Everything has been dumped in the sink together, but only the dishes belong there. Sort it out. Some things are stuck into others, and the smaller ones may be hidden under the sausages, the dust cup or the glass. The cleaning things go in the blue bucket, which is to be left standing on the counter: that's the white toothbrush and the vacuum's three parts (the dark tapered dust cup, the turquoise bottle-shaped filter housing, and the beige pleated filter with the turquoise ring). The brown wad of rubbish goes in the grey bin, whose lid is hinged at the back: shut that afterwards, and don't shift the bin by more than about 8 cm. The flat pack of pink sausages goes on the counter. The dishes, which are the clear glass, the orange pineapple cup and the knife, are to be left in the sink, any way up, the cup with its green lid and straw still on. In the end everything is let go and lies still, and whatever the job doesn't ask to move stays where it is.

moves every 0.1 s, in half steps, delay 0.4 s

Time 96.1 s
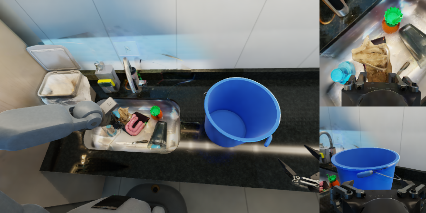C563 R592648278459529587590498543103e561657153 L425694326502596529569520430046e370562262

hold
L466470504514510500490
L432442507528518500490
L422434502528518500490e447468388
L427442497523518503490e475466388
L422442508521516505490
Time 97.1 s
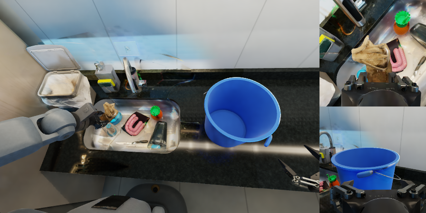C563 R592648278459529587590498543103e561657153 L408680329507587549557537427046e360555239

L440456532509512505490
L440456534507510505490
L440458534503510506490e498500486
L441460540501510508490e506498497
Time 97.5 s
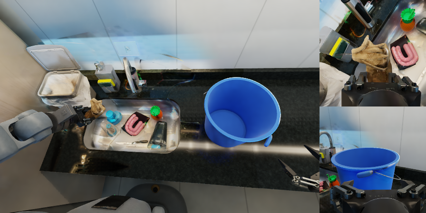C563 R592648278459529587590498543103e561657153 L395671332511583555547545424046e354555226

L437460545501510510490
L440464546499510508490
L440468546495508509490
L440468548493508511490
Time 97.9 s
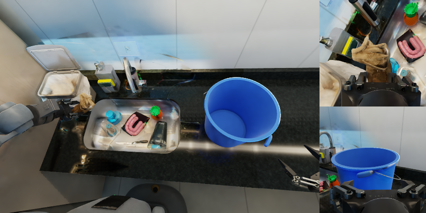C563 R592648278459529587590498543103e561657153 L384664337513582556538548421046e351556221

L440468550493508511490
L440468552493508511490
L440470552491508511490
L441468554492510513490
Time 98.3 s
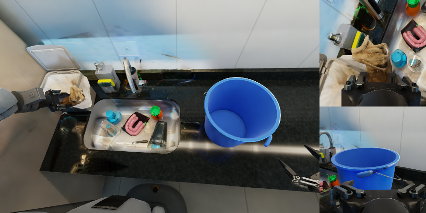C563 R592648278459529587590498543103e561657153 L373657345512585552528547416046e352556225

L443468554492510513490
L443472554491508511490
L443474556491508511490
L441488556490510513490
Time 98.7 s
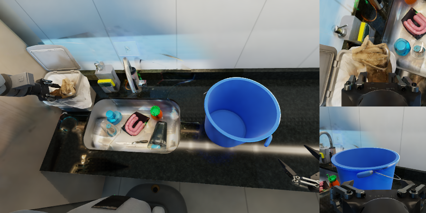C563 R592648278459529587590498543103e561657153 L362652353509589544518542411046e354557235

L443500556488512514490
L452524549483512510490
L459540544483512508490
L472556534485510506490
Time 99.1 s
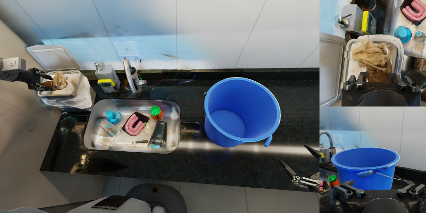C563 R592648278459529587590498543103e561657153 L352649361505593537509536407046e357559247

L481562525487508506490e521548568
L488566518488504504490e522544558
L490568513488502504490
L491570509486502502490
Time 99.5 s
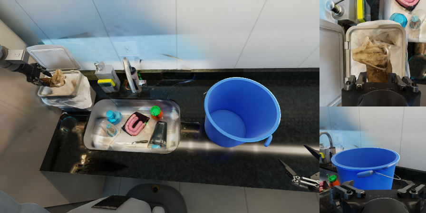C563 R592648278459529587590498543103e561657153 L342655370501597523496523403046e359570266

L497564506490500501490
L499552508494498501490
L499540506494498501490
L501534504
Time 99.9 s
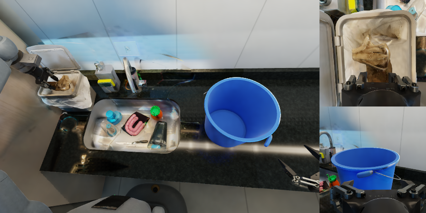C563 R592648278459529587590498543103e561657153 L340669373500599514492514401046e362579277

L501526504498498500490
L501522504e512514515
L500518502498500500490e514512514
L496512503
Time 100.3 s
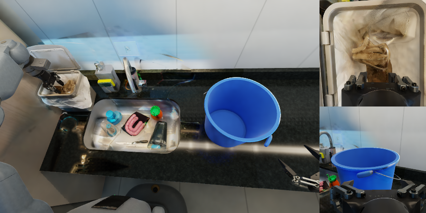C563 R592648278459529587590498543103e561657153 L340680373499600508493508401046e363586283

L498512502498498500490
L500514502
L500514502
L501512504498498500490
